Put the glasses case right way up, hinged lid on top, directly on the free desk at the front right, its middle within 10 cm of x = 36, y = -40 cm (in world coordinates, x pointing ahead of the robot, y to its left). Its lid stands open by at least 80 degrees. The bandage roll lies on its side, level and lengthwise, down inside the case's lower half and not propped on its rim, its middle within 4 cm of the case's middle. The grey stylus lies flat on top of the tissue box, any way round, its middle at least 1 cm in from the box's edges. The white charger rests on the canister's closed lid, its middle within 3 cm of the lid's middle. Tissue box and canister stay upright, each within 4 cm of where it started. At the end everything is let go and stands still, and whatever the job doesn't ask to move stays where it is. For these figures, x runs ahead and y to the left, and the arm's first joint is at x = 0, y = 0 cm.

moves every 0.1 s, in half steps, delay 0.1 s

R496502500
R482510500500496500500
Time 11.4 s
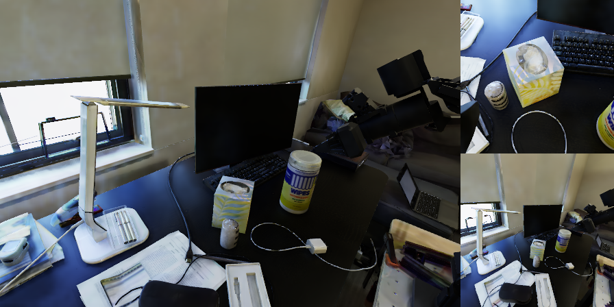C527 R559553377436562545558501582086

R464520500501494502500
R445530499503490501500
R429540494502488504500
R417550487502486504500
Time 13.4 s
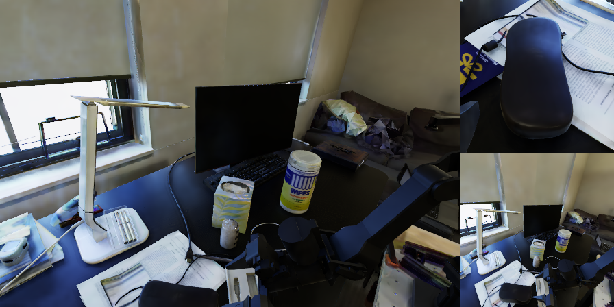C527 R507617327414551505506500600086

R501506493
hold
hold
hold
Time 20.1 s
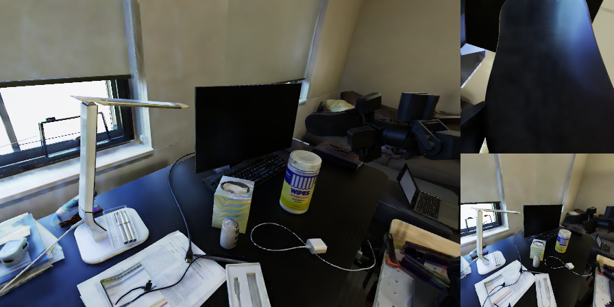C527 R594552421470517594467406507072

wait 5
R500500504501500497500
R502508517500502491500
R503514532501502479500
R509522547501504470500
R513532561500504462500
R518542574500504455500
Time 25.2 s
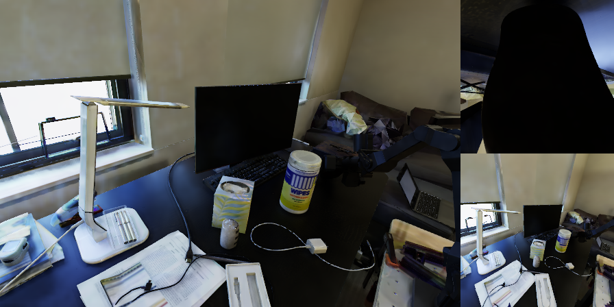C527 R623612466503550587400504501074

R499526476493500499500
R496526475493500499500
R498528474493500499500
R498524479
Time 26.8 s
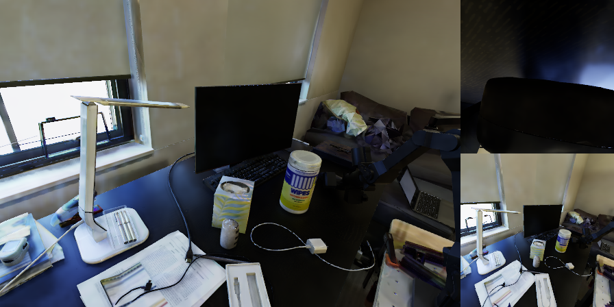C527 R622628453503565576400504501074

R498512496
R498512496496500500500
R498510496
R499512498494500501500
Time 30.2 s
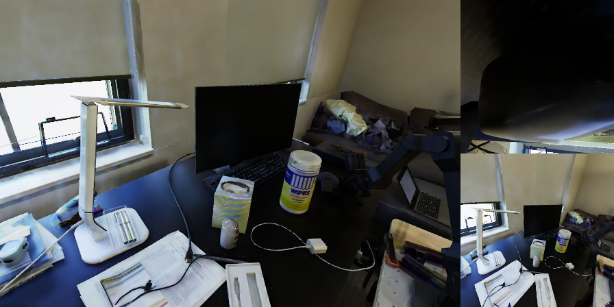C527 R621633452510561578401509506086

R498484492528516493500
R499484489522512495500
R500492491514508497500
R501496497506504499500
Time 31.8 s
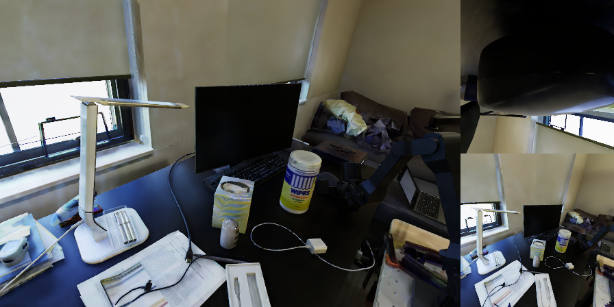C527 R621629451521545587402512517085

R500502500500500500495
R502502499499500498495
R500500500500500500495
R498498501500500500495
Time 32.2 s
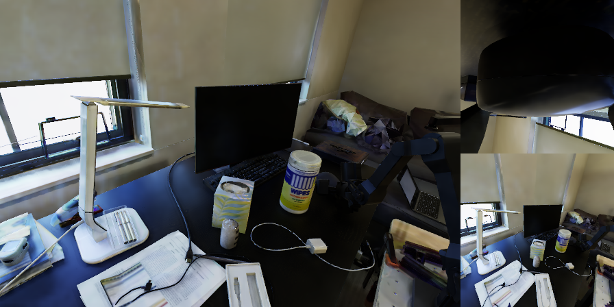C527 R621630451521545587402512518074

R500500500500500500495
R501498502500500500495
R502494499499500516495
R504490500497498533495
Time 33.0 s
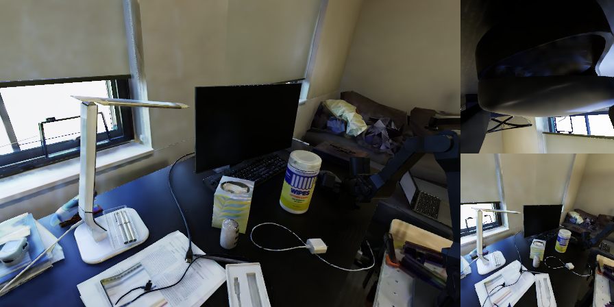C527 R622627451509552585403486518073

R504490500496504540500
R504490498496504540500
R506492499498506539500
R506492499498508539500
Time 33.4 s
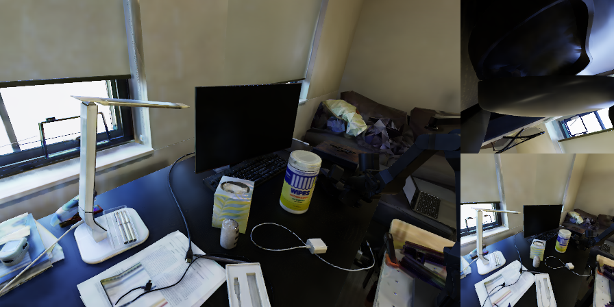C527 R623625451497555584411460523073

R505494497498508539500
R506492499500508538500
R506494499500508540500
R506492499501506538500
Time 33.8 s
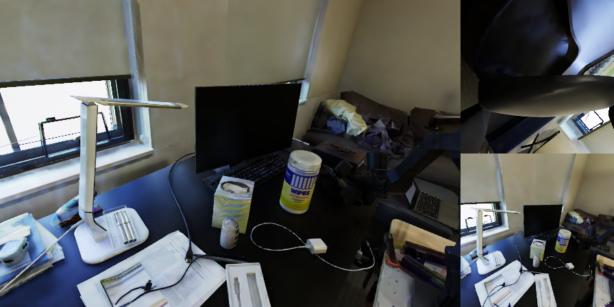C527 R624623451489553584427438529073

R504498498501504524500
R503498496500504522500
R505498497502506526500
R504500495499504525500
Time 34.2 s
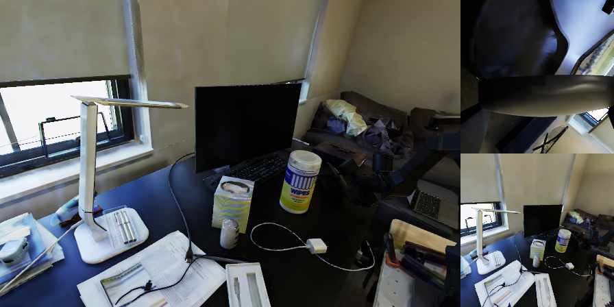C527 R625622451482550585441425531073

R504500495501504524500
R505498497501506529500
R504498498502506526500
R504498498502504526500
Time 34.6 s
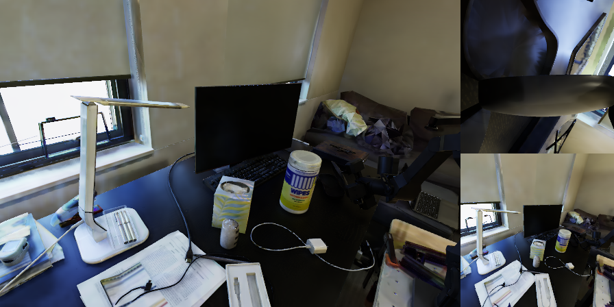C527 R627621450478545587458415533073

R504502495503504528500
R506502495501504524500
R504500495504506525500
R505500497506506529500
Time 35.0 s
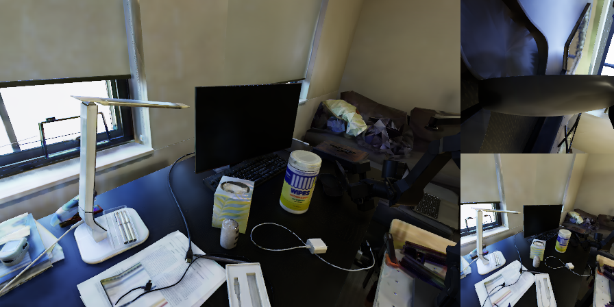C527 R628621450474539588475409533073

R503500496504504525500
R503500496502502513500
hold
hold
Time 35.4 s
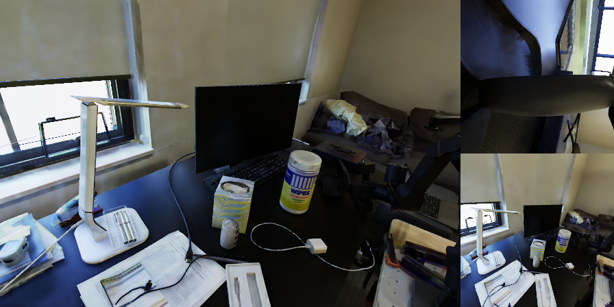C527 R629621449472533590488406531073

hold
hold
R500502500500500500514
R500500500500500500513
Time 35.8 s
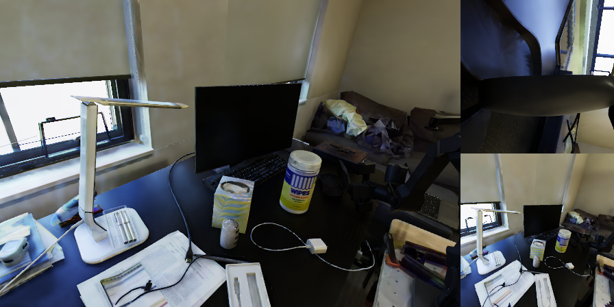C527 R629621449472533590488406531075

R500500500498500501507
hold
hold
hold
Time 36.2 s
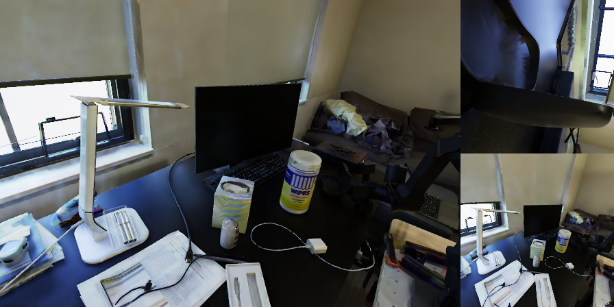C527 R629621449472534590488406531083

hold
hold
hold
R507488483500502500500
R520470443500506500500
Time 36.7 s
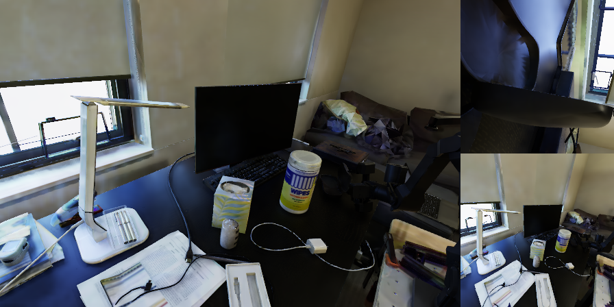C527 R629621449472534590488406531083

R530456410500510500500
R526466419500510500500
R510486459
R499498489
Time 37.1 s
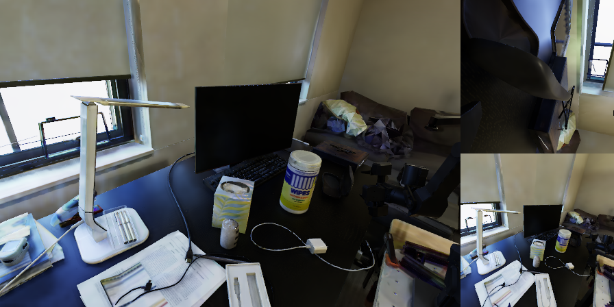C527 R633613435477533592490406532083

hold
hold
hold
hold
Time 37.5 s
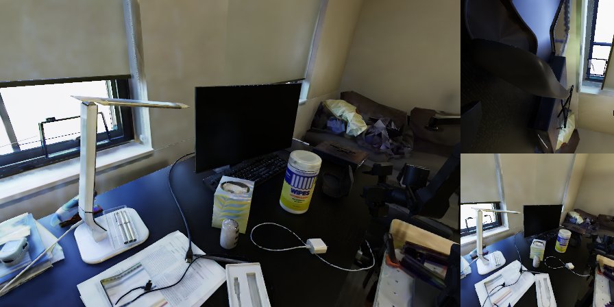C527 R633613435477533592490406531083

hold
R490494498500498496500
R466480495502490490500
R435462486506482481500
R408448473510476472500
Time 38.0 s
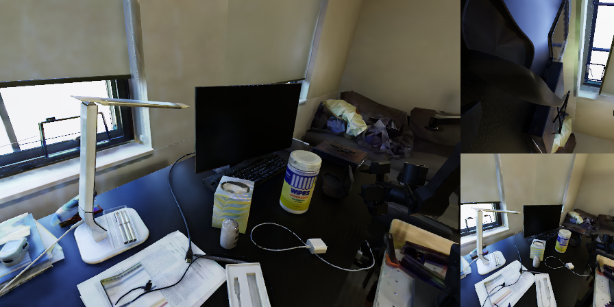C527 R629610434475533591484406530083

R389438458515472468500
R383436443517468464500
R383438430519466463500
R394442422520468465500
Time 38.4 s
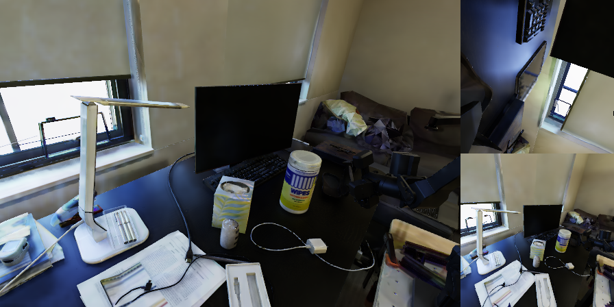C527 R607598425463531588458410514083

R411452418520470469500
R430462426519474475500
R449472441515480481500
R472484463509490486500
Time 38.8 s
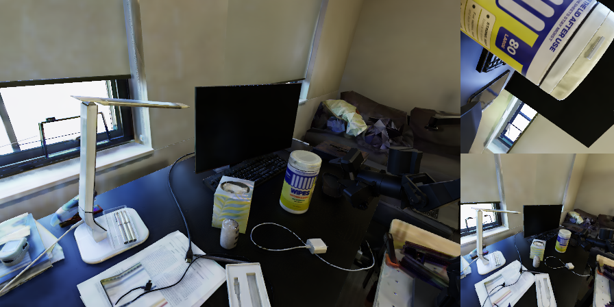C527 R590589410451528583440420491083

R490494485504496494500
hold
hold
hold
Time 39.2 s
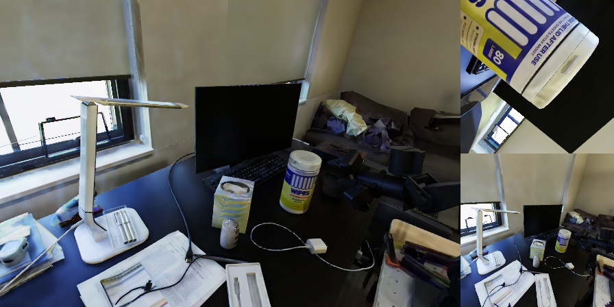C527 R587587407450528582437423487083

hold
R490502498501498497500
R465510498503490489500
R429520494506480477500
R397530483509470464500
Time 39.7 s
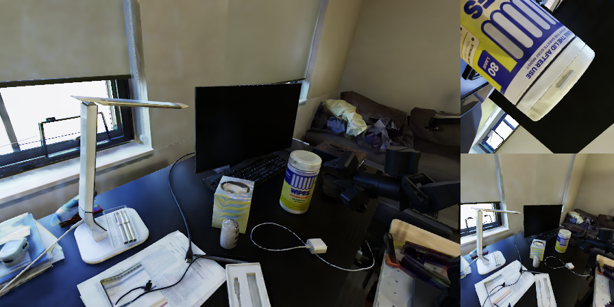C527 R582589406447529580434427483083

R370540470514462457500
R354550452518456452500
R343558430523452448500
R345564413527450448500
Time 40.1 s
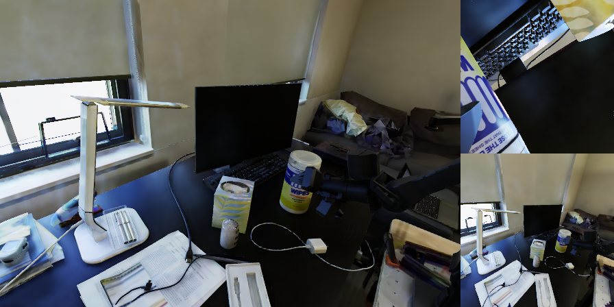C527 R556598398436540566424452456083

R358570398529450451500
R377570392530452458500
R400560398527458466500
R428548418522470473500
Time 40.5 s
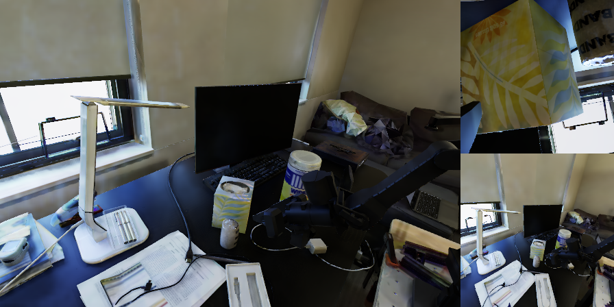C527 R530612378430550551436487424083

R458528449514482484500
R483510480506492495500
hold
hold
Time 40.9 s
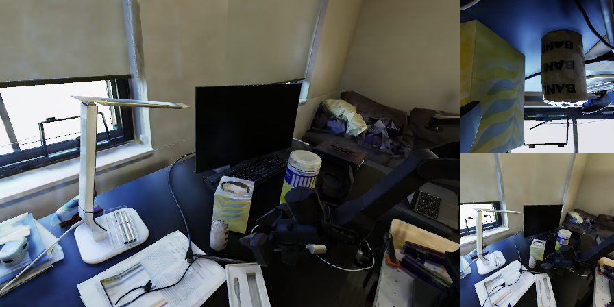C527 R523618369429553547445500416083

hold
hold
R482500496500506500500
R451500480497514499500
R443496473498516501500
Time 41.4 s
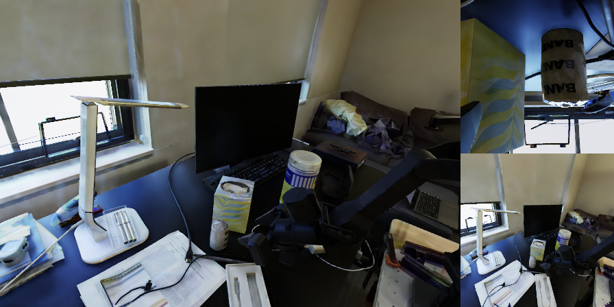C527 R520618368430553549443500418083

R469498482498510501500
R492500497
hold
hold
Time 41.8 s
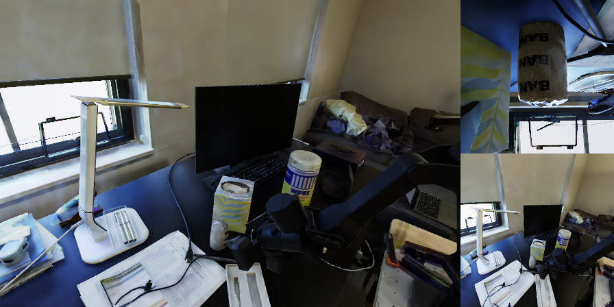C527 R514618365434553552438500422083

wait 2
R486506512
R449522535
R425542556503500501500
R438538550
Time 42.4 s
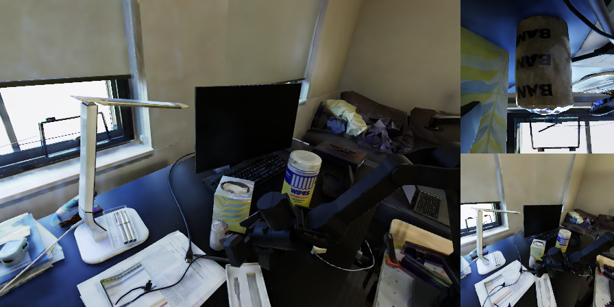C527 R508621370434553553438499422083

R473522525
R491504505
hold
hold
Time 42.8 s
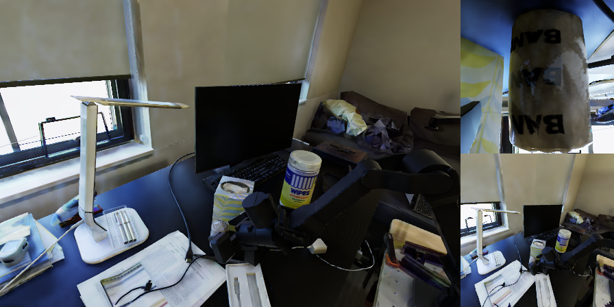C527 R503625375433553553438500422083

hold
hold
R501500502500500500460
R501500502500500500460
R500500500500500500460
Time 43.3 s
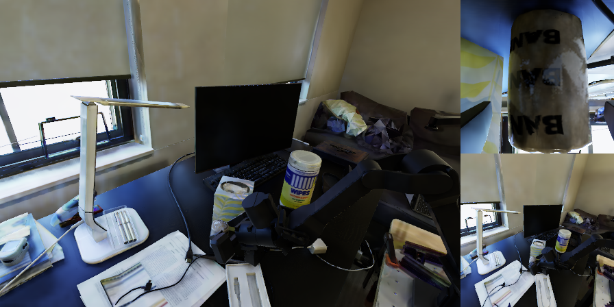C527 R503625375433553553438500422060

R500500500500500500481
R500500500498500501492
R500500500500500500493
R500500500500500500493
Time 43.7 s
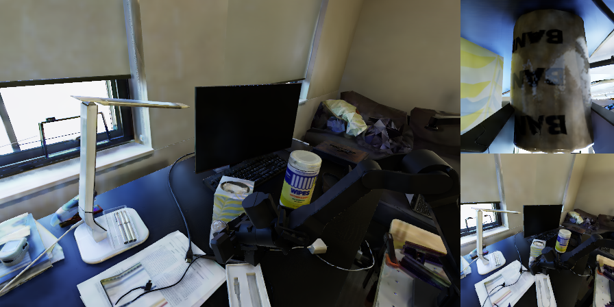C527 R503625375433553553438500422037

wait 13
R498496501498502501490
R497488504491506505490
R493476508483512511490
R490460512477518516504
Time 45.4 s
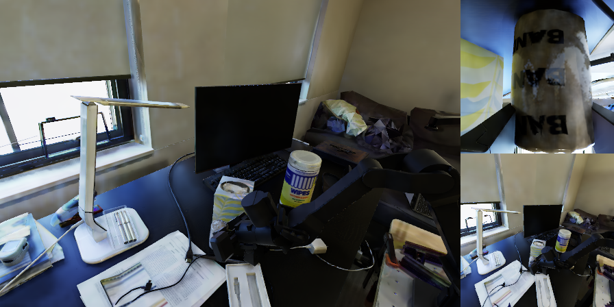C527 R502624375434554553436496423036

R490448516472524519500
R491438518466526522500
R494432519463530524500
R498426519461532525500
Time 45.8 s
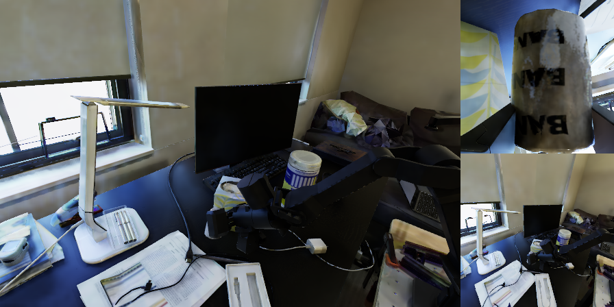C527 R500614378436556553425473439036

R504424516461532525500
R508424512461532525500
R513430511464530523500
R514436509470528520500
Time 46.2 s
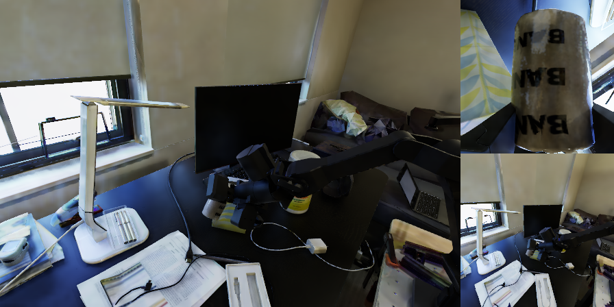C527 R501599381439560552421448468036

R512446505475524517500
R512458505480518515500
R506472504488510508500
R504490503495504503500
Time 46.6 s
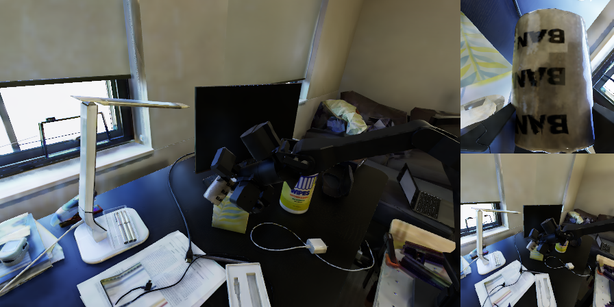C527 R503590383441562552424436490036

R500494500
hold
hold
hold
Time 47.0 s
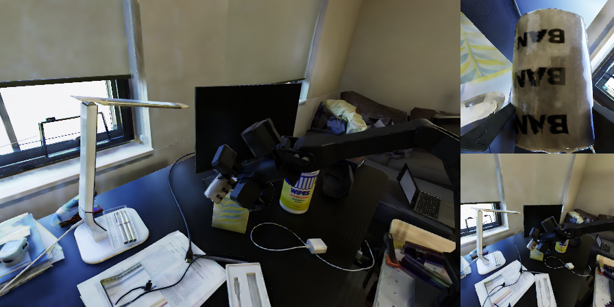C527 R504589383441562552424436491036

hold
R500496504
R504500512497506504500
R508496525493514508500
R512496537489518510500
R518492549488524515500
R523492558484530517500
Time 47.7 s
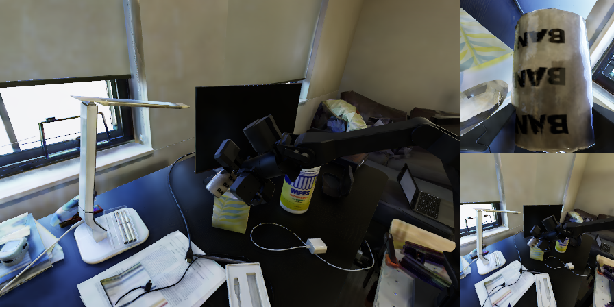C527 R505588388443561555428431502036

R528490567480534522500
R533488577480540526500
R538490584479544529500
R547488586476546532500
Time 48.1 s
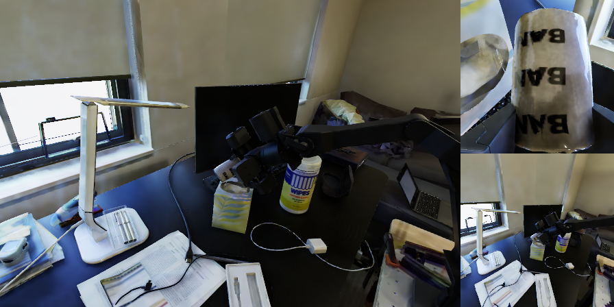C527 R511585402449560561443423529036

R554482592476548537500
R560484595477550539500
R565484597478552540500
R572484596479552542500
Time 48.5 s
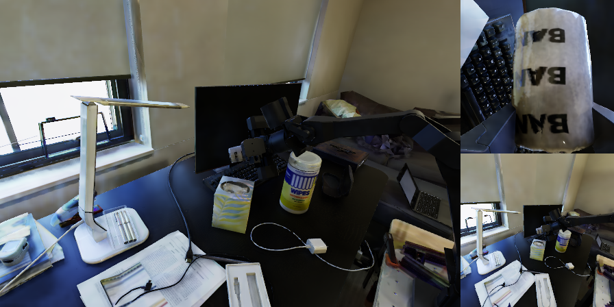C527 R522582421457559568478419555036

R578482595480554544500
R583482592481554546500
R586482589482554548500
R591484586484554548500
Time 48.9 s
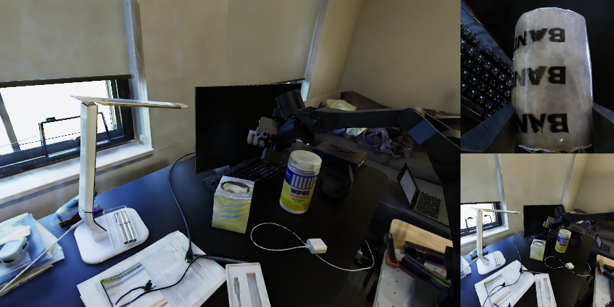C527 R538579440467557576526429565036

R593484580486552548500
R595486575488550547500
R596484570492550545500
R595484562493548544500
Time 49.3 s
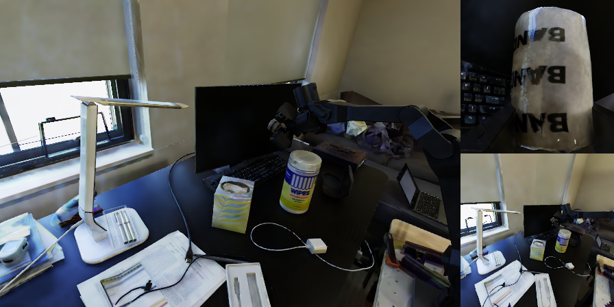C527 R558575456479555581569450552036

R591486554495544543500
R588488549498540539500
R583490543499538537500
R576488538499534534500
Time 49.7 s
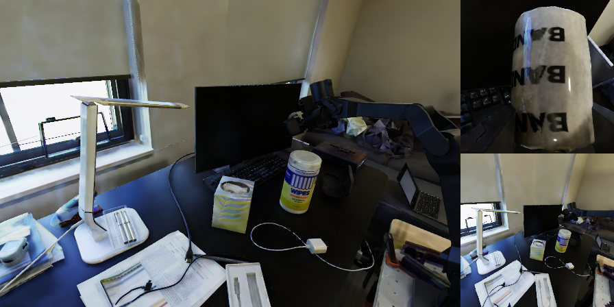C527 R576573467490553584593474527036

R567490531499530530500
R557492523499524525500
R545494517501518520500
R531496513500514513500
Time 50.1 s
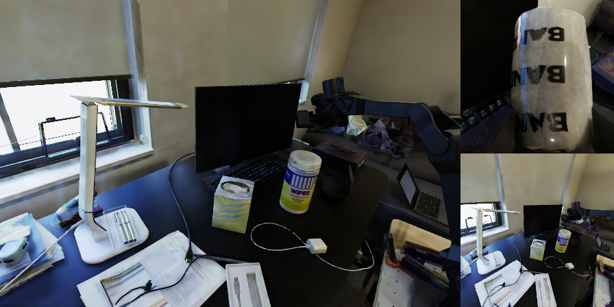C527 R589571473498552585599493507036

R518500509499508507500
R506498504
hold
hold
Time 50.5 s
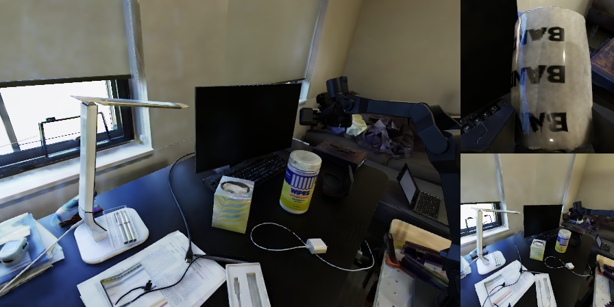C527 R593570474499552586600497502036

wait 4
R516526496492506502500
R552590482471518506500
R597660457446536510500
R622688431434548511500
R612666416439546509500
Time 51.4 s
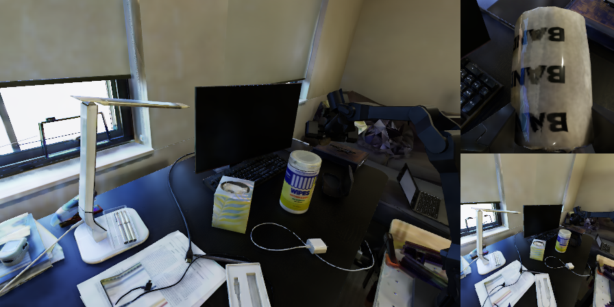C527 R606591468510571570599500486036

R576608434458534506500
R531544468483514502500
R504508494
hold
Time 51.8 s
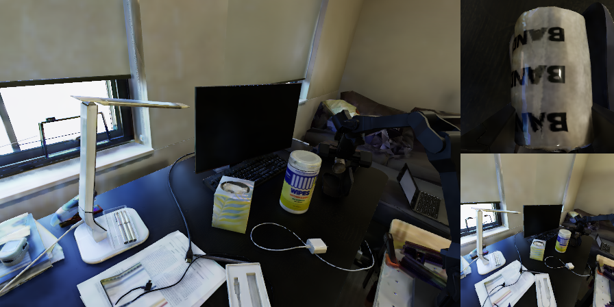C527 R619609457519586548594498466036

hold
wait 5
R502526504
R509582513498502496500
R513632516496502493500
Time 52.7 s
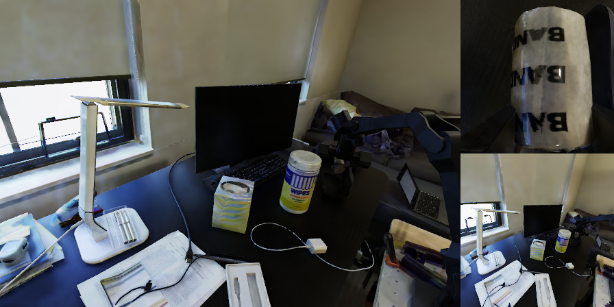C527 R619612457519585549594498467036

R512618510497502495500
R506556504
R501508502
hold
